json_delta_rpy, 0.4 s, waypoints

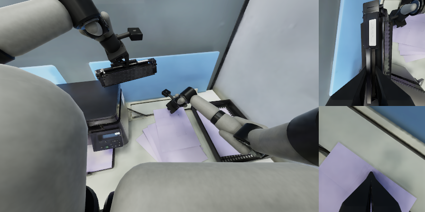R 580 -1 16, 36 38 -86, 73 -68 1, 0. L 525 203 359, 42 -21 -88, -85 -42 -31, 18. Base. Camera 66 59 577, 69 0 -72, 0 -100 0

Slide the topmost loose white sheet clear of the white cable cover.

{"right": {"position": {"x": -22.1, "y": -1.7, "z": -3.0}, "rotation": {"roll": -0.6, "pitch": 1.6, "yaw": -0.4}}, "left": {"position": {"x": -0.1, "y": -0.3, "z": 0.5}, "rotation": {"roll": -0.3, "pitch": 0.7, "yaw": -0.1}, "grip": 0.00}}
